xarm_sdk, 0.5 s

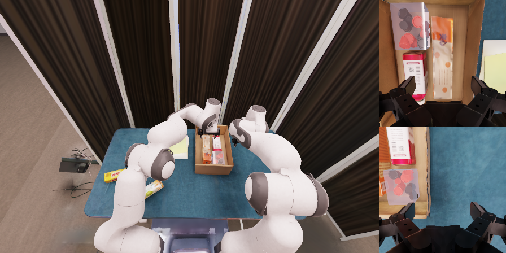R 565 -298 241, -1 0 -100, 6 -100 0, 85. L 637 -80 208, 0 0 -100, -6 100 0, 85. Camera -73 11 1156, 64 3 -76, 7 -100 2
right.set_servo_cartesian([565.4, -297.9, 241.1, -179.9, 0.5, 3.5])
right.set_gripper_position(850)
left.set_servo_cartesian([637.4, -80.0, 208.2, 180.0, -0.1, -176.6])
left.set_gripper_position(850)

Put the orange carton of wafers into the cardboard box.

finish()
